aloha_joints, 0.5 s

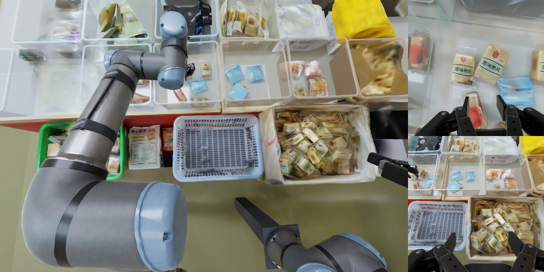R joints -72 -54 -113 -77 82 15, 374 -360 424, 47 1 -88, 2 -100 0, 87. L joints -96 -137 -65 -64 94 -17, 779 111 65, 8 7 -99, 19 -98 -5, 51. Camera 381 37 728, 17 -4 -98, -6 -100 3
[-1.677, -2.397, -1.127, -1.123, 1.646, -0.295, 0.58, -1.258, -0.935, -1.972, -1.338, 1.436, 0.264, 1.00]

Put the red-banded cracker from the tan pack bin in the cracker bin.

[-1.677, -2.260, -1.383, -0.961, 1.655, -0.659, 0.60, -1.258, -0.935, -1.972, -1.338, 1.436, 0.264, 1.00]
